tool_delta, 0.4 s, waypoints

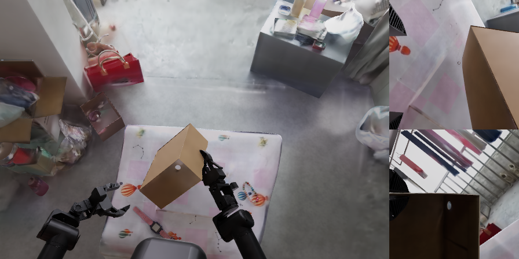R 45 1145 467, -41 6 91, -70 62 -35, 3. L -279 1266 314, 68 59 43, 53 0 -85, 94. Camera 1401, 1 89 45, 100 -1 0

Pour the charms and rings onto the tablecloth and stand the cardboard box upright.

R513504491504494505497 L500500500500500500500
